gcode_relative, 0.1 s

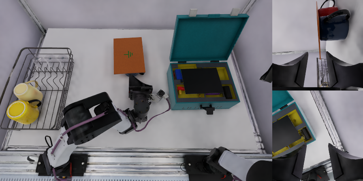R 265 -467 257, 58 -27 -77, -43 -90 -1, 54. L 354 21 97, 100 1 -3, -3 5 -100, 43. Camera -1 0 728, 43 0 -90, 1 -100 0

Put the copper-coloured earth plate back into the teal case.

T1 G91 G1 X0.0 Y0.0 Z0.0 A0.0 B0.0 C0.0 S54.8
T2 G91 G1 X-0.7 Y0.4 Z0.9 A0.0 B-0.1 C-0.2 S43.5
